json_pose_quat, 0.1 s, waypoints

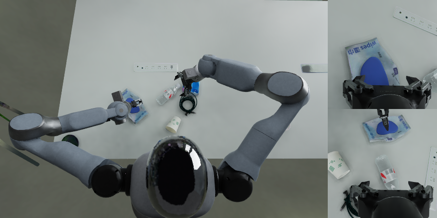R 488 -48 153, 2 41 -91, 94 32 16, 95. L 420 211 63, 43 -11 -90, 25 -94 24, 100. Camera 28 31 1227, 30 0 -96, 1 -100 1
{"right": {"position": [0.488, -0.048, 0.153], "rotation": [0.114, -0.557, -0.803, -0.178], "gripper": 0.095}, "left": {"position": [0.420, 0.211, 0.063], "rotation": [0.090, 0.962, 0.152, 0.210], "gripper": 0.100}}

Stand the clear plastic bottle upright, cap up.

{"right": {"position": [0.475, 0.009, 0.096], "rotation": [0.094, -0.439, -0.887, -0.112], "gripper": 0.094}, "left": {"position": [0.421, 0.210, 0.063], "rotation": [0.092, 0.962, 0.148, 0.211]}}
